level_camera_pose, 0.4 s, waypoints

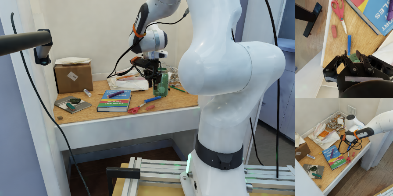R 31 394 1091, 6 100 2, -59 2 81, 43. Camera 482, 0 39 92, 100 0 0
R508599523506600502441502581043

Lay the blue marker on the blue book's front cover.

R508612523505600503441500581042
